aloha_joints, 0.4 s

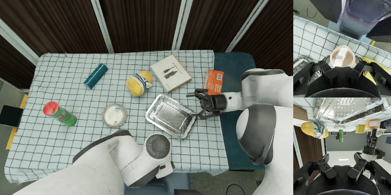R joints -5 39 -20 -116 71 68 -25, 470 -192 163, -11 99 0, -99 -11 0, 85. L joints -34 3 -14 -159 2 162 62, 253 -38 63, 0 0 -100, -39 92 0, 83. Camera 202 -12 847, 40 2 -92, 3 -100 -1
[-0.596, 0.049, -0.250, -2.779, 0.032, 2.826, 1.084, 0.97, -0.083, 0.681, -0.354, -2.020, 1.231, 1.183, -0.430, 1.00]

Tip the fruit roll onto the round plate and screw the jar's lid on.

[-0.600, 0.044, -0.250, -2.784, 0.029, 2.826, 1.084, 0.46, -0.083, 0.681, -0.354, -2.020, 1.231, 1.184, -0.430, 1.00]
